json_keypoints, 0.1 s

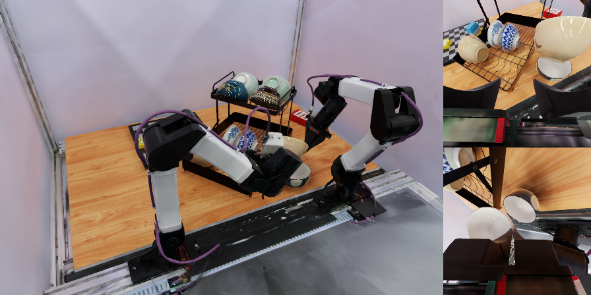R 144 -234 139, 14 48 -86, -50 -72 -48, 5. L 116 -50 129, 88 -40 -26, -43 -90 -9, 80. Camera -548 381 775, 74 -33 -58, -40 -92 0
{"right": {"points": [127.5, -291.6, 242.4, 150.0, -224.6, 144.7, 137.4, -242.7, 132.6]}, "left": {"points": [10.9, -2.2, 160.1, 94.9, -94.8, 124.4, 138.1, -5.2, 133.3]}}

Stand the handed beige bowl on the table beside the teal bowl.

{"right": {"points": [120.2, -305.4, 254.9, 151.5, -251.7, 151.8, 142.2, -267.0, 142.9]}, "left": {"points": [36.3, 3.6, 169.9, 132.2, -74.8, 130.3, 160.3, 21.5, 135.1]}}
